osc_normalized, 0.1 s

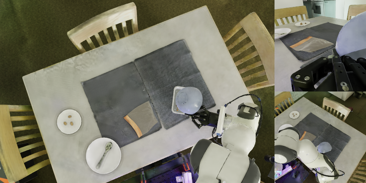R 400 -232 102, 58 79 -18, 79 -60 -10, 5. Camera 451 32 1294, 13 -5 -99, -38 -93 0

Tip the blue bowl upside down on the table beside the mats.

[0.014, -0.011, 0.068, 0.010, 0.000, -0.032, 1.00]
